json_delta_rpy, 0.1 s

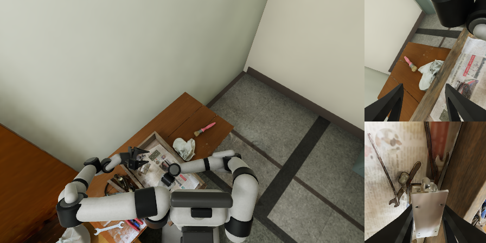R 114 188 81, -10 20 -97, -80 57 20, 32. L 253 244 312, 25 -87 -42, -78 8 -61, 48. Camera -95 44 1244, 51 2 -86, 2 -100 -1

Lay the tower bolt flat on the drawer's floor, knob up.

{"right": {"position": {"x": 9.0, "y": -4.2, "z": 17.7}, "rotation": {"roll": 2.2, "pitch": 4.9, "yaw": -0.9}, "grip": 0.00}, "left": {"grip": 0.55}}
